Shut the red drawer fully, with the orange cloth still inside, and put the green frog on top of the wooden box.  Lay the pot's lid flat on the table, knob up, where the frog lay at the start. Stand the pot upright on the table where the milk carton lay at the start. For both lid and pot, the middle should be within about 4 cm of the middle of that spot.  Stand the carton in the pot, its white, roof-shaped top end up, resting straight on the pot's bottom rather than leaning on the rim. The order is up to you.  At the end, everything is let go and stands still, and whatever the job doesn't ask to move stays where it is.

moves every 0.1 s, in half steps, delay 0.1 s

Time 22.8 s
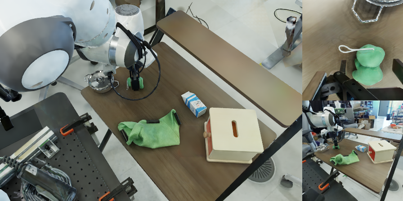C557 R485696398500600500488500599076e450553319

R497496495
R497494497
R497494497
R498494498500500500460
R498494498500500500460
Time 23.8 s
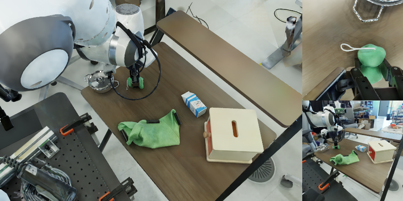C557 R485696398500600500488500599037e450553318

R496500499500500502472
R498500500500500502472
R498500500500500502472
hold
hold
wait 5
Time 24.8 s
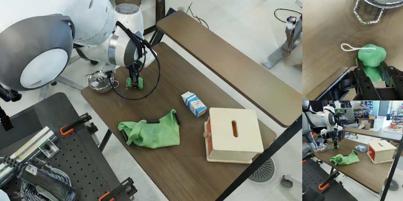C557 R484696398500600499488501599028e450552318

hold
hold
hold
R502486500
R502472500
R526446480
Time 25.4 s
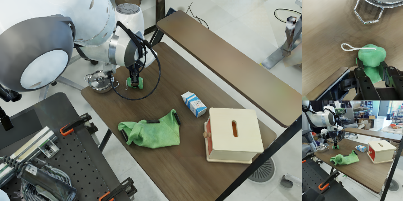C557 R484695398499600499488501599028e450552318

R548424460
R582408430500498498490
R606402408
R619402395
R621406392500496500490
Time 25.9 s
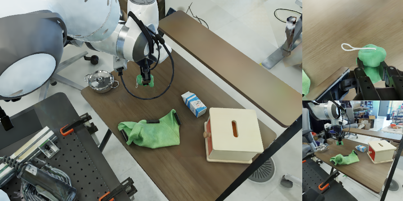C557 R498681389500600499488501599023e451544309

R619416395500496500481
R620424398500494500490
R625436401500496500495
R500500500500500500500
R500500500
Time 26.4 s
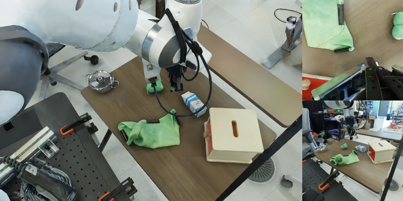C557 R521666368499600499486501599000e452537297

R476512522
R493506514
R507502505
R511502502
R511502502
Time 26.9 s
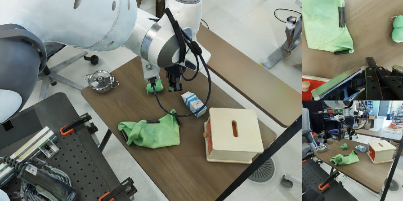C557 R518667369498600499484501599000e452537297

R506508509501504496540
R502514516501504496540
R491528533501506496540
R481544550501506496540
R470562566501506496540
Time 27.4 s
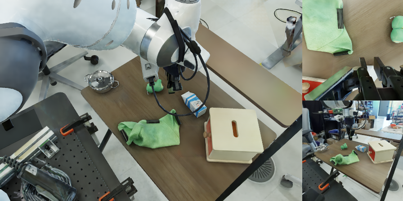C557 R517667370498600499486501599020e452537297

R466576577503508493540
R470584583503508493539
R476586583502508491530
R486582575500506492522
R495578567500506492514
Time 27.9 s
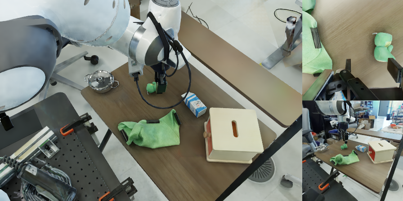C557 R506678382497600499490501600066e452542305

R506574554502504491505
R512570544502502491500
R518570533502502491500
R520568524500502492500
R521562522500500492500
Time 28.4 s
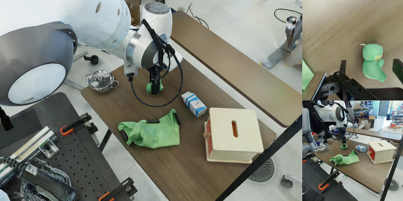C557 R503688388497600499493501600076e453550312

R521554520500500492500
R521540520502500491500
R521528518502500491500
R520520516502498491500
R518516514500498492500
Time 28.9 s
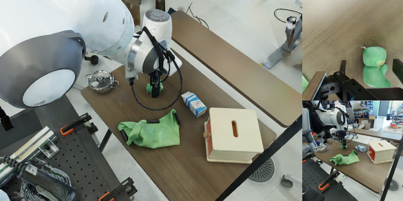C557 R503694389497600499493500600076e454554314

R518516514500498492500
R516518515500498492500
R513518513501500494500
R509514510
R505510505
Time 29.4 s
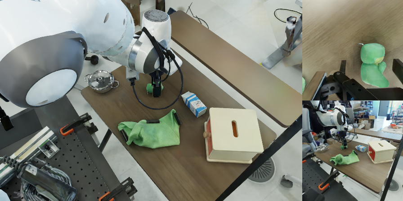C557 R505695390500600500493500600076e454555315

R504502501
hold
R500496498
R498496498
R497496497
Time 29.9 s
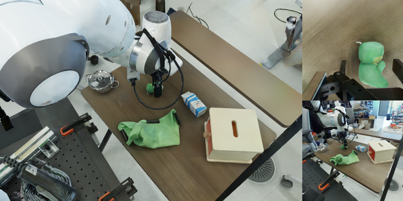C557 R506696391501600500493500600076e455557315

R497496497
R497496497
R497496497
R497496497
R497496497
R497496497500500500460
R497496497500500500460
R497498497500500500460
R497498497500500500460
R497498497500500500460
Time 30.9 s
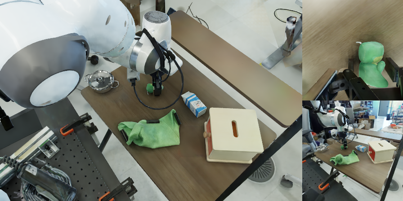C557 R506696391501600500493500600051e455557315

R497498497500500500460
R497498497500500500463
R498498498500500500472
R498498498500500500477
R500500500500500500477
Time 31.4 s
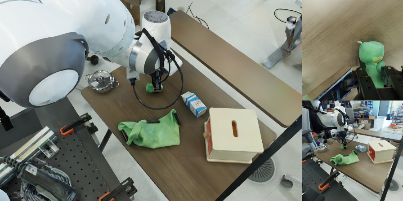C557 R506696391501600500493500600023e454556315

R500500500500500500477
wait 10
R500486500
R500472500
R500450500
R498434498
R510426481
